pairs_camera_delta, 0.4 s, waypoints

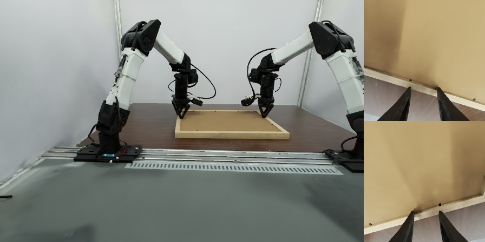R 405 -36 951, 4 92 38, 31 -37 87, 44. L -9 -31 938, -4 93 37, 29 37 -88, 49. Camera 303, 0 -95 -31

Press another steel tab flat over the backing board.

R: position x=-8 y=+0 z=+4 rotation rx=-5.3 ry=-14.4 rz=-2.8 grip=-1 | L: position x=+0 y=+13 z=+0 rotation rx=-1.9 ry=+3.5 rz=+1.5 grip=+1
